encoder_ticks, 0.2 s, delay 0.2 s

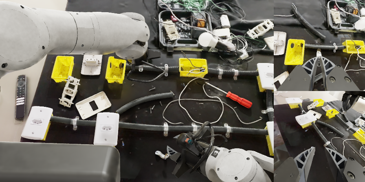R joints -34 9 -18 -140 42 15 -5, 258 -180 115, 49 47 -73, 80 -58 16, 30. L joints -13 -99 51 -61 177 15 34, 556 -65 115, 38 -10 -92, 0 -99 11, 13. Camera 29 -79 819, 50 3 -86, 5 -100 0
1663,2152,1847,451,2525,2217,1986,30,1904,919,2633,1358,4066,2215,2436,13

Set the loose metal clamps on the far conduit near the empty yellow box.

1698,2134,1912,452,2575,2378,2108,30,1919,838,2760,1394,4068,2145,2374,6
